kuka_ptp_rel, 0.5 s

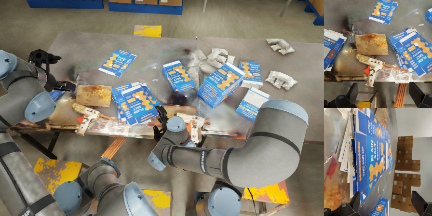R joints -31 -93 -133 -156 -63 100, 463 -24 132, 81 48 -34, 29 17 94, 88. L joints -45 -53 -111 -86 71 42, 371 361 422, 47 0 -88, -2 -100 -1, 88. Camera -113 -49 1037, 56 0 -83, 3 -100 2

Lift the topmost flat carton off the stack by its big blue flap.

R: PTP_REL {A1 0.06, A2 -0.09, A3 -0.08, A4 0.20, A5 0.07, A6 0.13}
R: GRIP(83.5)
L: GRIP(83.2)
